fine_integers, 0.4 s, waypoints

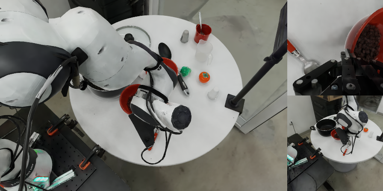R 452 -165 99, 10 46 -88, 26 84 47, 3. Camera 189 -379 956, 34 30 -89, 65 -76 0
45202,-16533,9867,4299,29853,7519,324

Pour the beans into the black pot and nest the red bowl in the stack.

42350,-10032,19367,7196,30056,7857,0
